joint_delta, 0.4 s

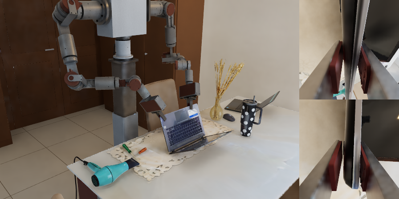R joints 121 -81 -143 -78 30 57 -45, 406 -34 204, 38 42 -83, 92 -4 40, 16. L joints -84 -77 134 -105 -5 61 -128, 422 211 212, 36 -37 -86, 91 -4 40, 15. Torso joints 364. Base. Camera 1423 -1160 882, -67 66 -34, 70 71 0

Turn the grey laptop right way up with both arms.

R491501498493483492501498 L514500500495518488500499 B500500500
